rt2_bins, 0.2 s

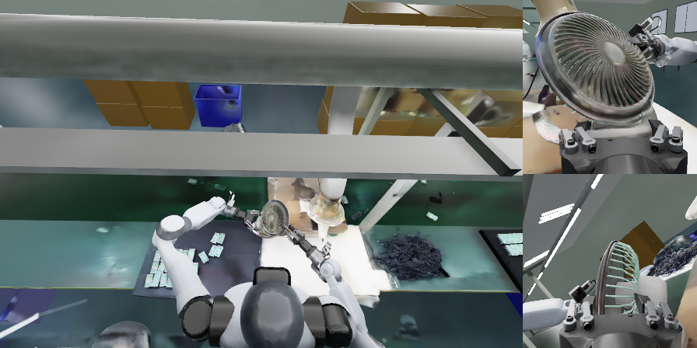R 420 -106 168, 74 67 4, 54 -55 -64, 56. L 462 -10 78, -31 -93 -20, -95 31 1, 77. Camera -62 37 1155, 64 -2 -77, 0 -100 2

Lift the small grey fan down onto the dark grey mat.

0 126 138 128 128 128 128 210 126 137 128 128 128 130 123
